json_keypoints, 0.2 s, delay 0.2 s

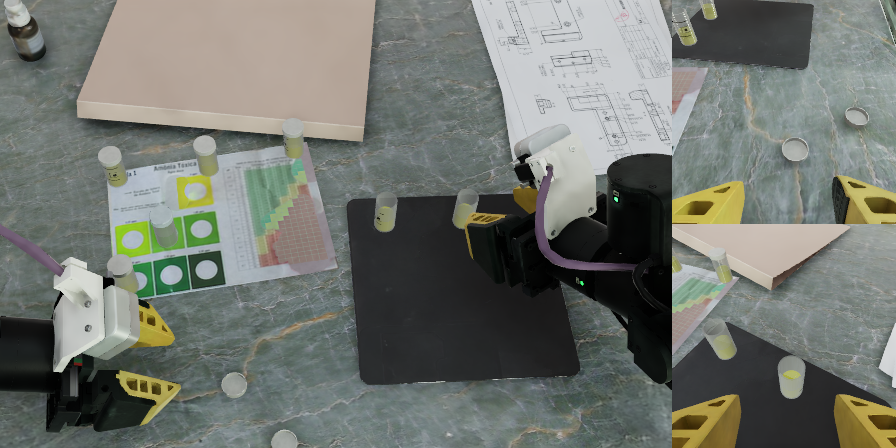R 320 -154 77, 73 49 -47, 55 -83 -1, 47. L 180 140 56, 15 -89 -44, -98 -17 2, 43. Camera -112 2 711, 55 -1 -83, 0 -100 1
{"right": {"points": [232.3, -213.4, 133.9, 301.7, -126.6, 77.5, 338.6, -182.3, 76.8]}, "left": {"points": [162.0, 246.6, 108.7, 149.1, 134.7, 56.7, 211.0, 145.7, 55.7]}}

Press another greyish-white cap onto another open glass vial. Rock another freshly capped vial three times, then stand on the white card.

{"right": {"points": [225.6, -223.3, 130.4, 295.2, -135.5, 76.0, 332.5, -190.7, 75.4]}, "left": {"points": [162.2, 242.5, 102.1, 148.3, 131.4, 48.9, 210.0, 141.2, 49.0]}}
